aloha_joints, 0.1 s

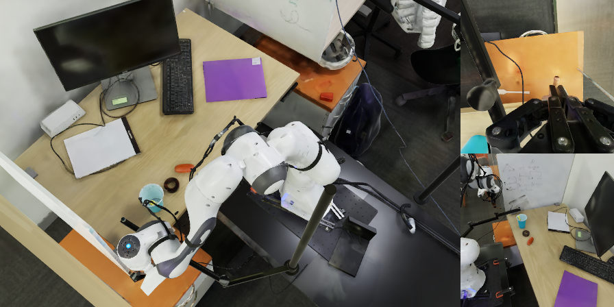R joints 76 34 -3 -100 2 132 74, 191 631 124, -1 -3 -100, 5 100 -3, 7. Camera -263 709 1733, 31 -34 -89, -75 -66 0
[1.323, 0.594, -0.050, -1.741, 0.027, 2.298, 1.294, 0.08]

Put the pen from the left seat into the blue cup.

[1.188, 0.372, -0.024, -1.922, 0.200, 2.234, 1.177, 0.00]
